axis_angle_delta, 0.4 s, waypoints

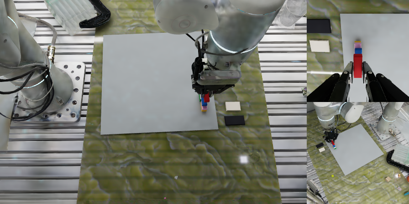R 518 -42 77, 0 -1 -100, -100 -4 0, 15. Camera 356 -357 827, 0 36 -93, 100 0 -1

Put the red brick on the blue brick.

position: 0.0 0.1 -1.3; rotation: -0.01 0.36 -0.93 0.2; gripper: 0.0
